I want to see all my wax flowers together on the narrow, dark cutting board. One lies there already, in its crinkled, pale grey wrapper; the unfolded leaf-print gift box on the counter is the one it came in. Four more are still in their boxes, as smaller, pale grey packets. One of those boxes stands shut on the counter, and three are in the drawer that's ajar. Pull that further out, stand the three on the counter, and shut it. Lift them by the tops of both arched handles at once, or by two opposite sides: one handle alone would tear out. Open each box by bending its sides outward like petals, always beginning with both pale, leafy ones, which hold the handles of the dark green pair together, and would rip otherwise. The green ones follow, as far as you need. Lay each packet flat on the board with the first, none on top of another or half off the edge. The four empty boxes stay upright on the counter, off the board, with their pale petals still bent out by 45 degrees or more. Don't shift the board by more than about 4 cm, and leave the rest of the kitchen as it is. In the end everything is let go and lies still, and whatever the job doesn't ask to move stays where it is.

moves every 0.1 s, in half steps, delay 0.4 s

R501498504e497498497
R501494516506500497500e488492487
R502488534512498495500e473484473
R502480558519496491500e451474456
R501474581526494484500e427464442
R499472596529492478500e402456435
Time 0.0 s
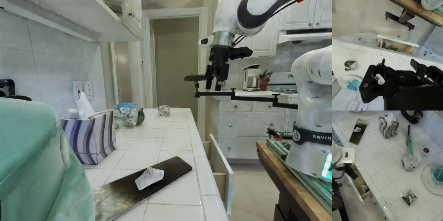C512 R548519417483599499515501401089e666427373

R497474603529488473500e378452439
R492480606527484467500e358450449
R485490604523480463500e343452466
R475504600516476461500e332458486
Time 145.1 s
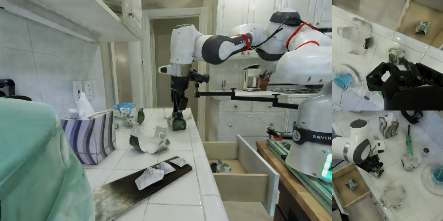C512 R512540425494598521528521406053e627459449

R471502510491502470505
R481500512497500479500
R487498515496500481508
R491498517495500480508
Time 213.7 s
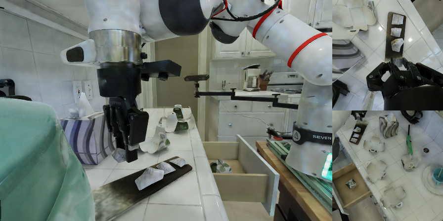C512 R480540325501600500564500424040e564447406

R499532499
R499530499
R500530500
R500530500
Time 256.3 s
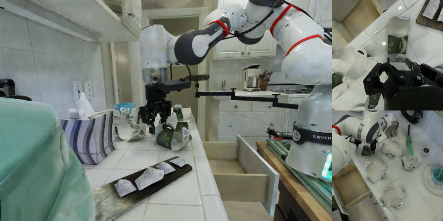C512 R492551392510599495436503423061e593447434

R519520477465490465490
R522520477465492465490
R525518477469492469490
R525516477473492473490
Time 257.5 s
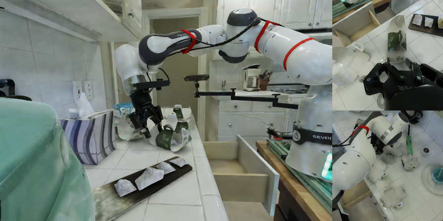C512 R491555390537589473438502422061e579462437

hold
hold
hold
hold
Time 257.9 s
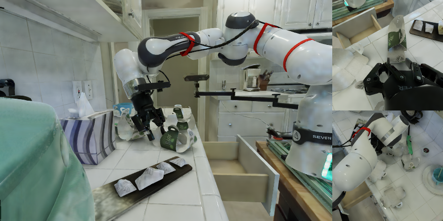C512 R493556389540587470440500420061e578464437

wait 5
R500498503500500500518
R500498503500500500518
R495460507511500512518
R491424511522500526508
R490396510530500538500
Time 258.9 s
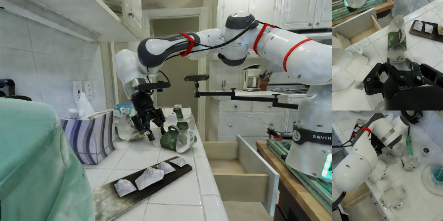C512 R493556389540587470440500420065e579464437

R495388510538500544500
R508424503531482528500
R514462498524466511500
R510494490516456499500
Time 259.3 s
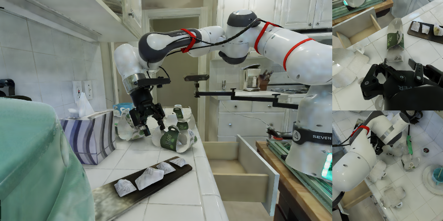C512 R491547389533591473440498420079e582460437

R506506486510448490500
R501506486508446488500
R495506486506444486500
R491504484503444486500
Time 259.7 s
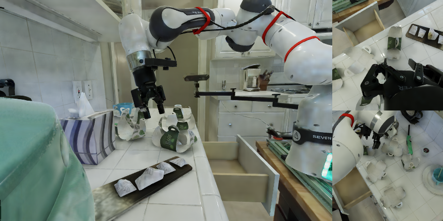C512 R493536388526596487450502414079e586450433

R491504484503444486500
R491506484502446485500
R491508481502446485500
R491510481501446483495
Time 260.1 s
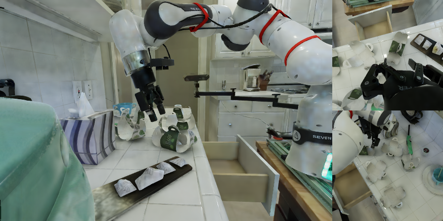C512 R495537384536593498475508403079e580450429

R489512480501446483495
R489512480501444483500
R489512480501444483500
R491512478502444482500
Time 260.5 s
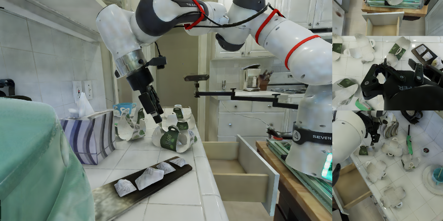C512 R497536380542590511504510401077e573451423

R492514480502446482500
R491514478503446483500
R491514478501446483500
R488514487500462489500
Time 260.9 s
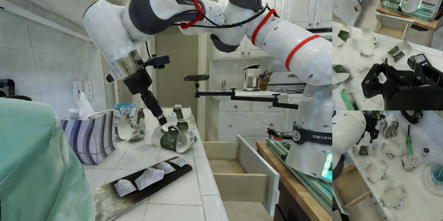C512 R498536376546586524532509406073e567452418

R488514490500464489500
R488514492500466489500
R489516491500466489500
R488516487502466490500
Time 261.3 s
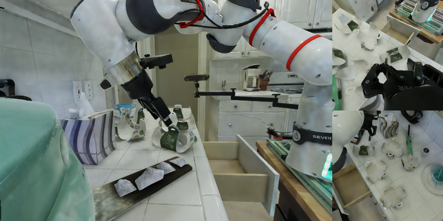C512 R499536372545581537556507417073e562454412

R489516485502464490500
R491516484503462489500
R490518490503472492500
R490518495502482496500
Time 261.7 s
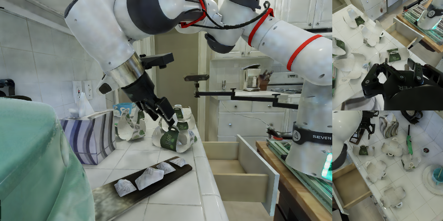C512 R499536370543579544569503427073e560454409

R490518501501490499500e493508495
R488518505500494500500
R488516505
R489516502
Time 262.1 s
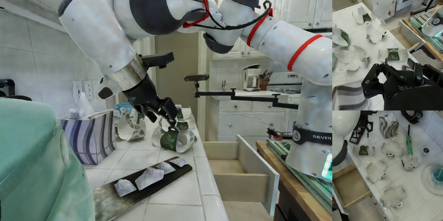C512 R500536368540576551578500437073e558455407

R490514501
R492512497
R495510494
R496506496
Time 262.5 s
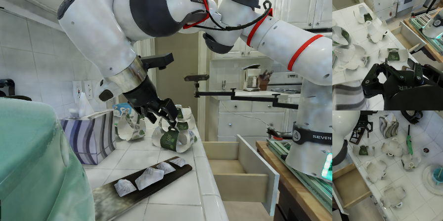C512 R499536369540576552579500439073e558455406

R497504497
hold
hold
hold
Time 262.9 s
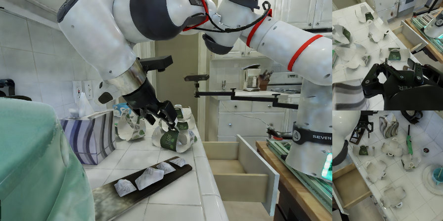C512 R498538369539576552580500440073e558455406

hold
R512508516
R523518531
R532528544
R540532553
R545532554497500503500
R546530553
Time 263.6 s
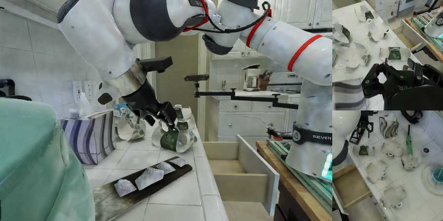C512 R499539370539576552580500440073e559456408

R546526550
R546524550
R537518537
R529514525
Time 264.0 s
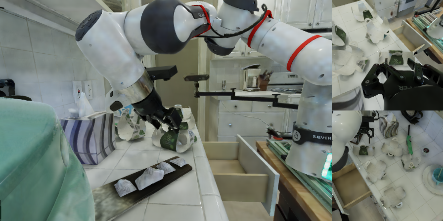C512 R504545377540576551579499439073e562456413

R519506512
R513500505
R508494500
R506492500
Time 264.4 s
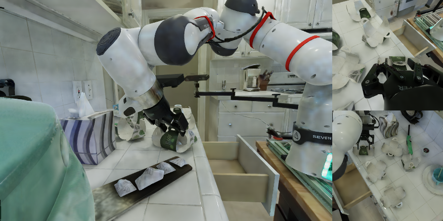C512 R509550384540576551580499440073e566456419

R504490499
R504490499
R504488499500502506465
R503490500500502506465
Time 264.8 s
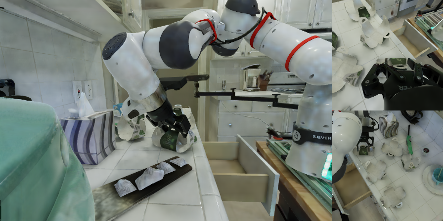C512 R510551384539576551580499440073e567456420

R504492502494502508469
R504494504488502511479
R510494510479502519483
R512494516471502524483
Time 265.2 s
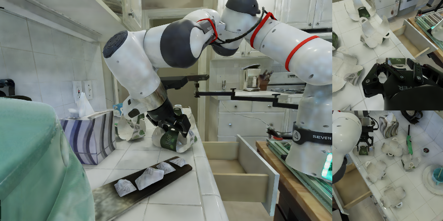C512 R510550384539577551580499440060e568455421

R518496519464502528483
R519498518461500531490
R519502515458498531490
R518504511458498531490
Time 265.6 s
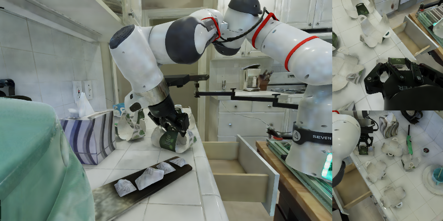C512 R510549384533584543580500439055e574454427

R515506505455498531490
R513504502453498532490
R510504502453498532490
R508502500453498532490
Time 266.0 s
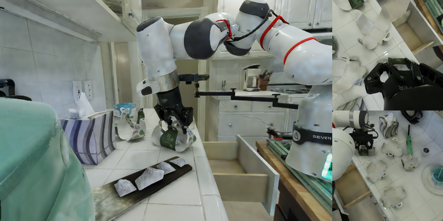C512 R512549388519594527579501439055e591455439

R506500497465500524490
R506500495465500524490
R503498494465498527490
R499498496471498522490
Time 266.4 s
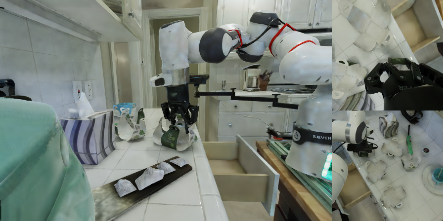C512 R514551390505600507579501439055e609463449

R500500500472500520490
R497502500474500519490
R496502498477500516490
R494502500482500513490e545532502
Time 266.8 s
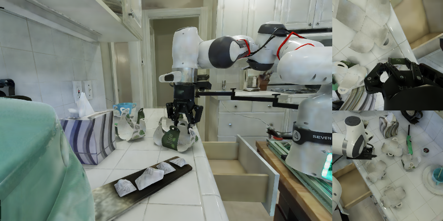C512 R515551391493599492579501439055e623472454

R494500500487500509490e527516500
R493498501493500507490
R493498504
R493498504
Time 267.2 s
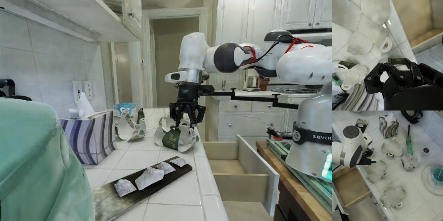C512 R516552391486597482579500439055e632479455

R493500504
R494500505
R495500507
R495500507
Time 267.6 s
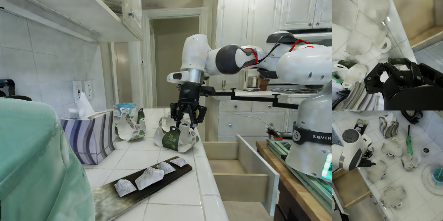C512 R516552390484597480579500439055e634480455

R497500506
hold
hold
hold
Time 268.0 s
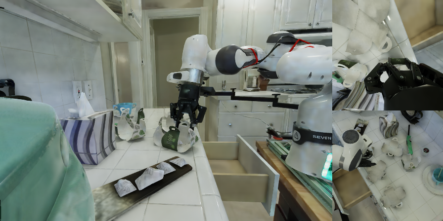C512 R516552390483596479579500439055e635480455

hold
R499500499500500500515
R499500499497498500515
R497492494497498500515
R495482491497500500506
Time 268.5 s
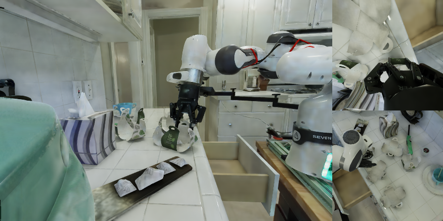C512 R515552391483596479579501439055e635480455

R483464472e475478499
R471446456e452470498
R457448436
R445460423
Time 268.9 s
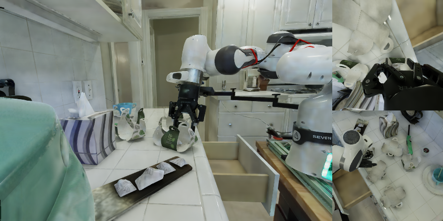C512 R515551391483596479579501439070e634480455

R453478432503502494500
R458500443505502493500
R466516458506504495500
R477526475504506496500
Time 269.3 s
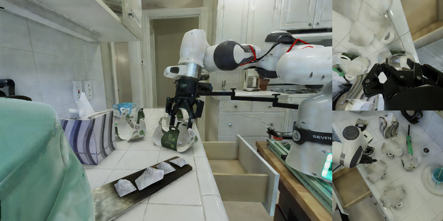C512 R510545384481595476580501440070e629479455

R483532488504506496500
R490524498504506499500
R493516501504506499500
R496508501504506499500
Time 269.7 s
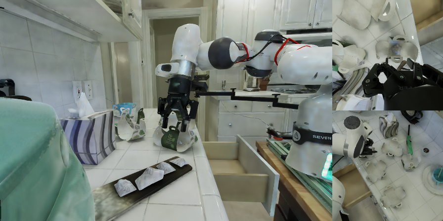C512 R505546375483596476581500441070e618478455

R496504501504506499500
R496502501504504499469
R497500500504504499469
R496500498510504493473
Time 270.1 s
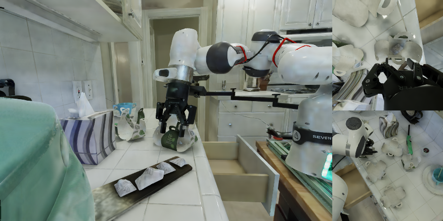C512 R504549375483596476581499441070e616478455

R494498497516502491483
R493498493526502481484
R493498493536500475484
R496498493542500466484
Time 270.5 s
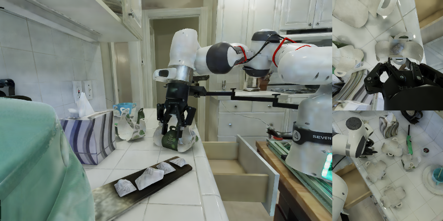C512 R504549375483596477580499440054e614476455

R496498493547500462490
R497498494548500461490
R497498497548502461490
R497502500547502462490
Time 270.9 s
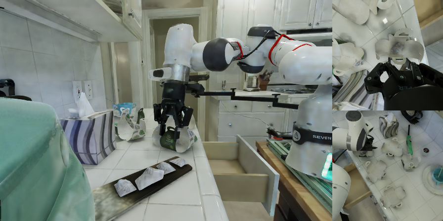C512 R501549373490599488580501439054e604470451

R500502503545502461490
R501504504545502461490
R501504504543504461490
R505502506531504469490
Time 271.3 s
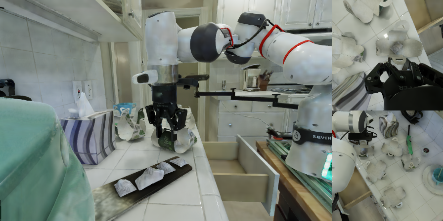C512 R500549370506599511580502440054e586461439

R510504505531504469490
R515506508531504466490
R521508508525504468490
R521508502522502468490
